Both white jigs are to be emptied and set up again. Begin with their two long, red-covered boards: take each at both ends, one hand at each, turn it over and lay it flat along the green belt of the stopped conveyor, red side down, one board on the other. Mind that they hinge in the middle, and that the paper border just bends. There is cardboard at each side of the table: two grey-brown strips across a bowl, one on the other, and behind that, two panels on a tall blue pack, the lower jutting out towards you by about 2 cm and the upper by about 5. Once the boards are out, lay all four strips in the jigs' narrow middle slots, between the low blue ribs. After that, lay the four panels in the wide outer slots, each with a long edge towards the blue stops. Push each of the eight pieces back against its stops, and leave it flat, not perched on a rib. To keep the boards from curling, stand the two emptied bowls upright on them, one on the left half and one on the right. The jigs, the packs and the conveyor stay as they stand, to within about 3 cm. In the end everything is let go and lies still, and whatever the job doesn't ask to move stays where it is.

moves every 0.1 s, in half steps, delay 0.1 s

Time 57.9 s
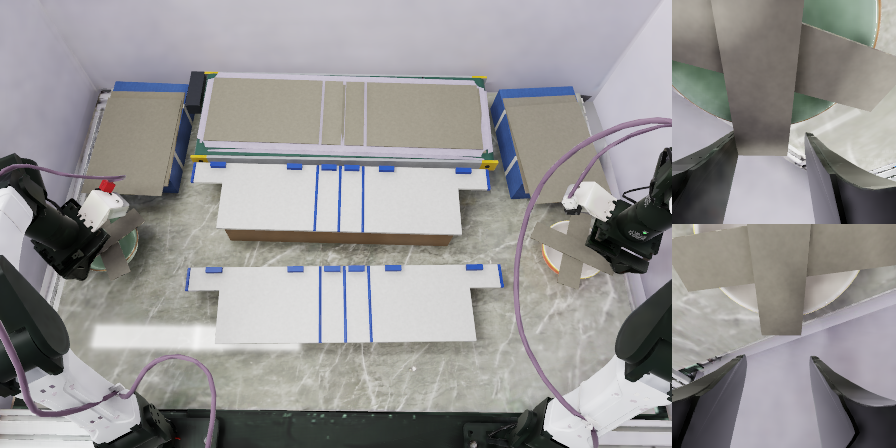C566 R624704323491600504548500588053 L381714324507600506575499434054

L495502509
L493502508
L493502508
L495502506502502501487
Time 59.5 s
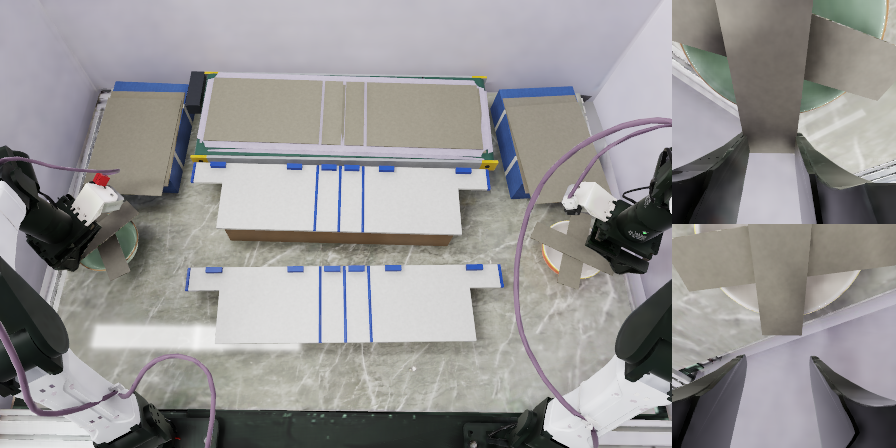C566 R624704323491600504548501588053 L381709326505600508575501434038

L677416503497470500490
L682442486496460499504
L675458475494454500500
L672468464494450500490
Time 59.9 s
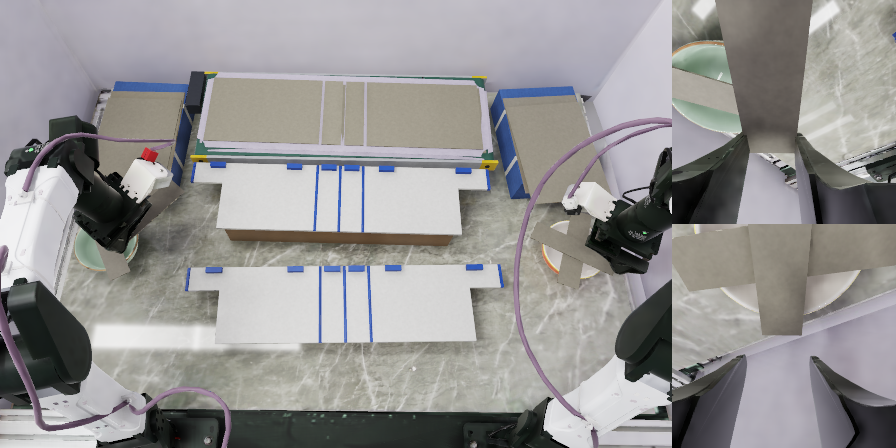C566 R624704323491600504548501588053 L408698330505599509578501438038

L670474457496448502490
L668482444497448500504
L664490433497446500500
L656496421497446500490
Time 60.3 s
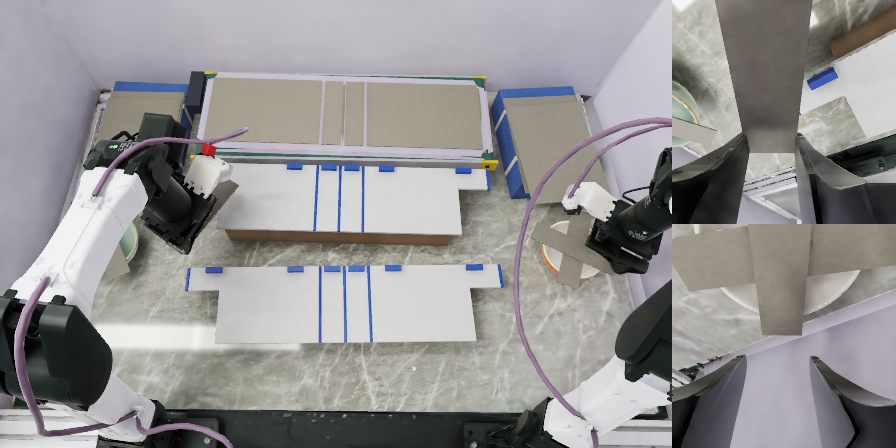C566 R624704323491600504548501588053 L437696327505600508586499450038

L652500417499446502490
L645506409502446501504
L642510406503446500500
L635516397504446501500
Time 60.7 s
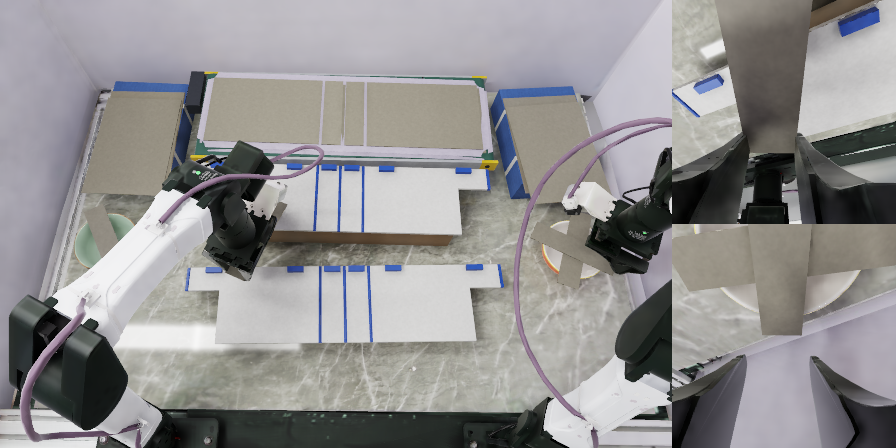C566 R624704323491600504548501588053 L462698314504600505593498464038

L630518396507446498490
L620526392508446499490
L612534393508446499504
L592540410508448499500
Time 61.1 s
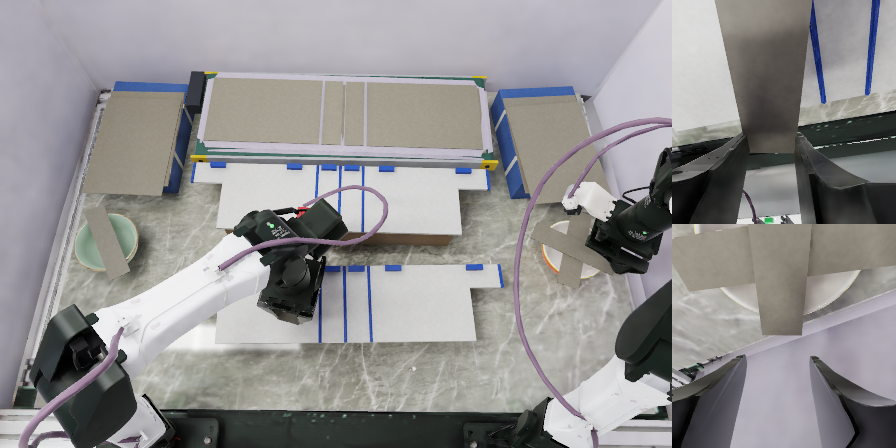C566 R624704323491600504548501588053 L483701296502600505598499478038

L577546427508452499500
L554556459507460501490
L540562482507466504490
L521546500507476504504
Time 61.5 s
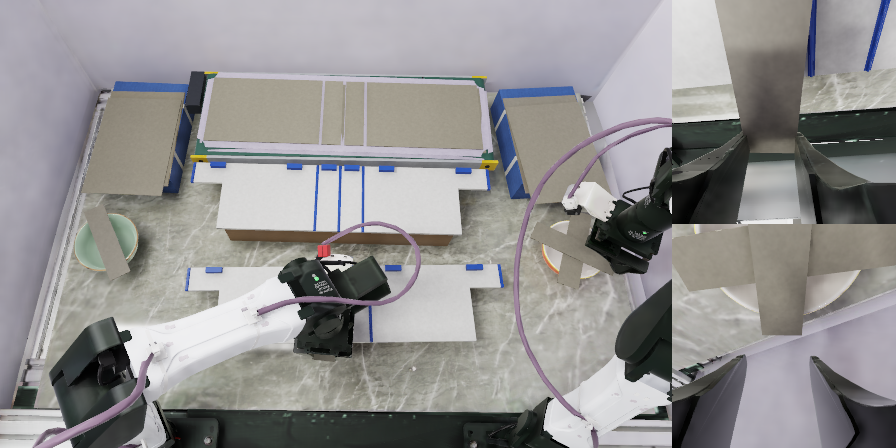C566 R624704323491600504548501588053 L496707283502600506600498494038

L510530506507482504500
L502514507507490504500
L497510503507492504490
L495510503506494505490
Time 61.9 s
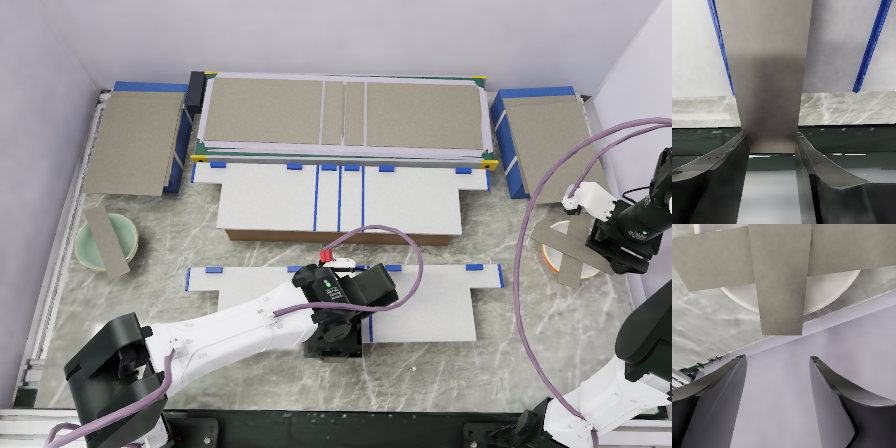C566 R624704323491600504548501588053 L499710283503600507600497501038

L493510502506496505504
L492508501505498504500
L493508499
L497504500502498501490
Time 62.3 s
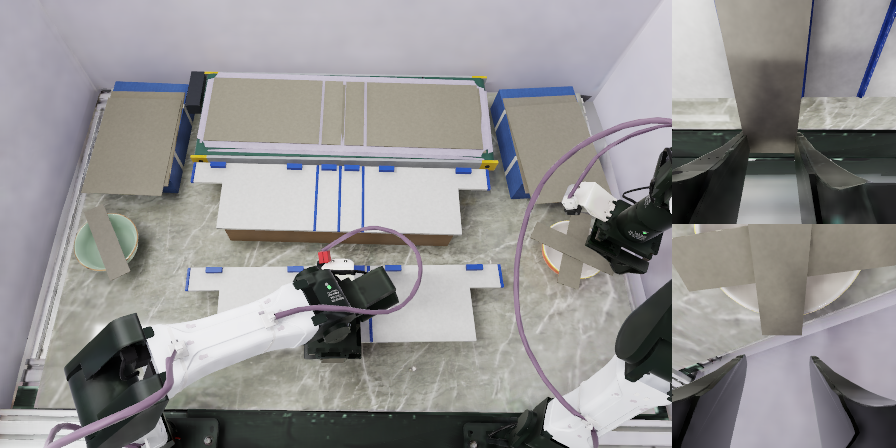C566 R624704323491600504548501588053 L498711283501600509600499503038

hold
L502498501500500500504
hold
hold
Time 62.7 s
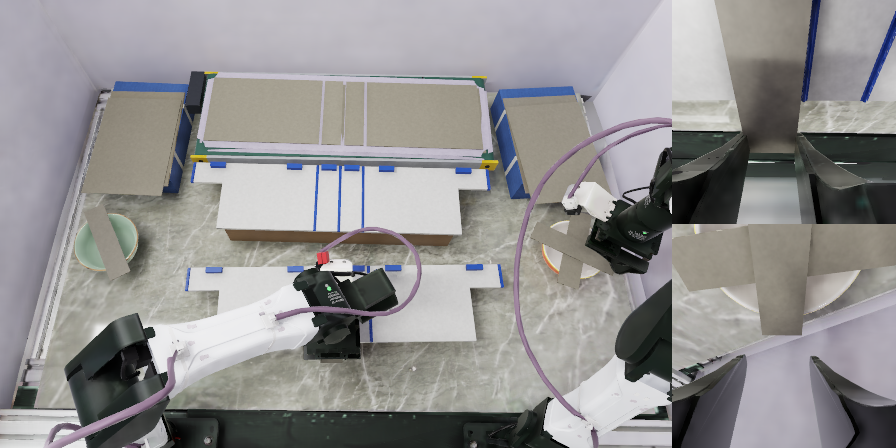C566 R624704323491600504548501588053 L498712284500599510600500503038

L503498500500502500490
R500524503 L503506500497500500490
R502548507 L506514500496500502504
R503564505 L506514500
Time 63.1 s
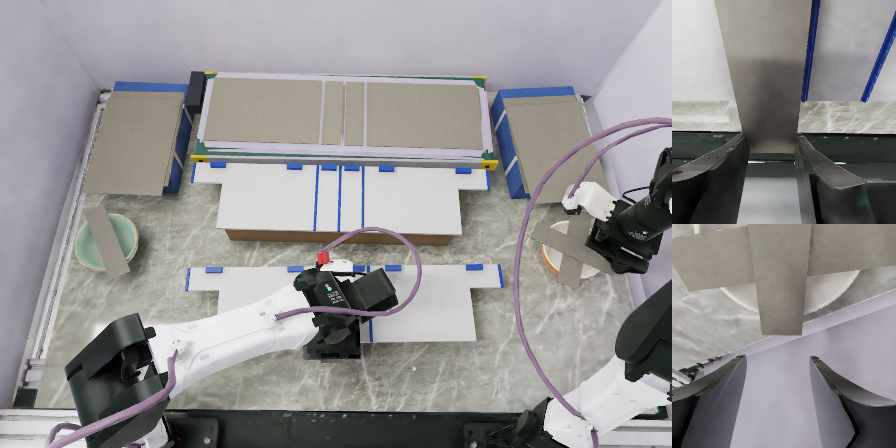C566 R624704323491600505548500588053 L498712284500600510600500503038

R500576500 L506508500
R498570496 L506500500500500497490
R497558497 L506496500
R497544497 L503496500498500496504
